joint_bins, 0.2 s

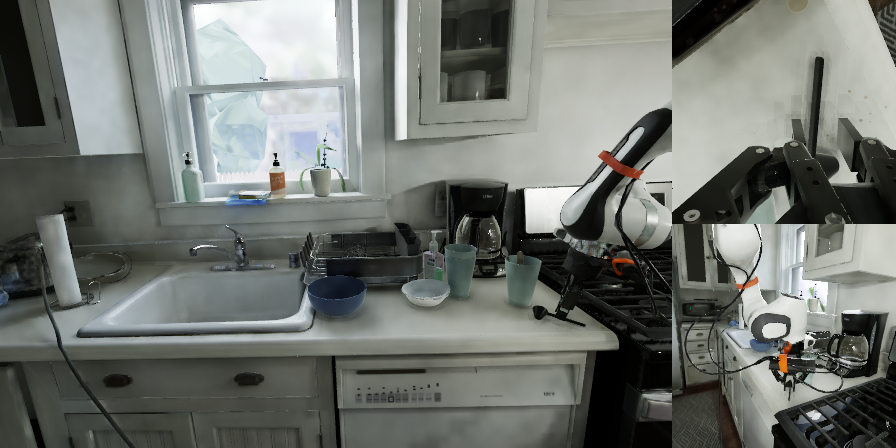R joints -64 13 37 -147 10 165 -62, 450 -192 28, 22 10 -97, -42 91 0, 30. Camera 45 663 452, 85 -47 -22, -49 -87 -4

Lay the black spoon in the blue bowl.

131 132 125 129 125 131 130 86
